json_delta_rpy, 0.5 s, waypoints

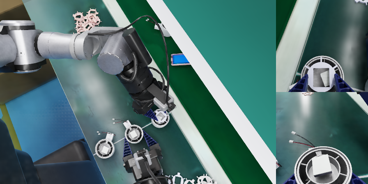R 287 13 37, 12 94 -31, 99 -12 0, 60. L 394 26 75, 19 -66 -73, -96 -27 -1, 36. Camera 265 -53 745, 15 27 -95, 88 -48 0

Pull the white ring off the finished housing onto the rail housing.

{"right": {"position": {"x": 1.2, "y": -1.5, "z": -0.8}, "rotation": {"roll": -0.4, "pitch": -0.1, "yaw": -0.2}, "grip": 0.48}, "left": {"position": {"x": -1.0, "y": 0.1, "z": -12.2}, "rotation": {"roll": 0.1, "pitch": 0.2, "yaw": 0.1}, "grip": 0.19}}
